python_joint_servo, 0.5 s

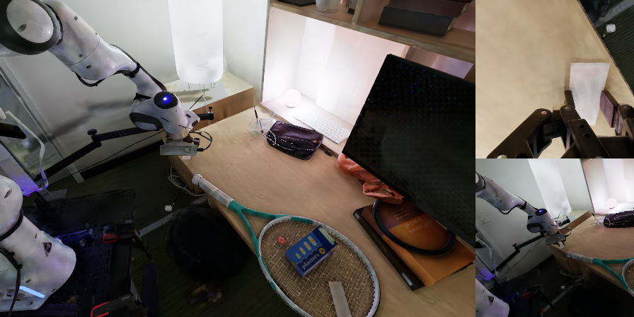R joints 66 38 -17 -120 78 163 -97, 418 430 14, 9 33 -94, -97 25 -1, 34. Camera 432 -379 715, 19 70 -69, 97 -26 0
arm.servo_j([1.145, 0.666, -0.292, -2.094, 1.354, 2.843, -1.689])
arm.gripper.move(0.034)

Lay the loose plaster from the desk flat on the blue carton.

arm.servo_j([1.166, 0.513, -0.369, -2.224, 1.233, 2.804, -1.625])
arm.gripper.move(0.000)
